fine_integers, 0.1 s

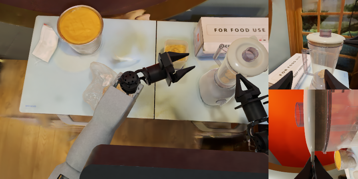R 427 -289 390, 95 33 0, -1 1 -100, 3. L 482 -128 377, 37 -93 5, -93 -37 0, 47. Camera 160 42 1150, 27 1 -96, 4 -100 0
42669,-28875,38976,-13432,9708,-9506,288,48151,-12787,37690,14397,-9714,15086,4687

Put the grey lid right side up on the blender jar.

42792,-28900,38035,-13469,9684,-9535,0,48132,-12813,37680,14397,-9715,15079,4774
